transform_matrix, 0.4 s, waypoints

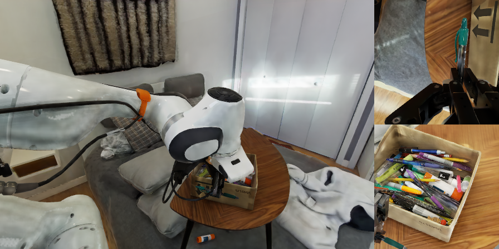R 336 -166 131, 18 9 -98, 94 26 20, 9. Camera -57 -338 581, 72 52 -45, 57 -82 -2
matrix: -0.274 0.945 0.181 0.336 0.961 0.262 0.087 -0.166 0.035 0.198 -0.980 0.131; gripper: 0.009

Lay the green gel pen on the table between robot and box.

matrix: -0.282 0.934 0.218 0.337 0.959 0.275 0.061 -0.164 -0.003 0.226 -0.974 0.031; gripper: 0.000
